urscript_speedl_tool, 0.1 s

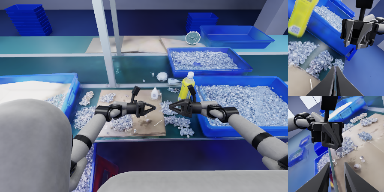R 137 530 452, -99 10 13, 16 50 85, 20. L 50 547 461, 98 15 17, 22 -56 -80, 2. Base. Camera 691, 0 71 70, 100 -1 0

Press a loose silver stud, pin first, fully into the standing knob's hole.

speedl(in_tool([0.017, 0.029, 0.105, 0.40, -0.02, 0.16]), a=5) # right
rq_move(194) # right
speedl(in_tool([0.006, -0.009, -0.057, -0.45, 0.49, -0.14]), a=5) # left
rq_move(255) # left
set_base([0.000, 0.000, 0.00])
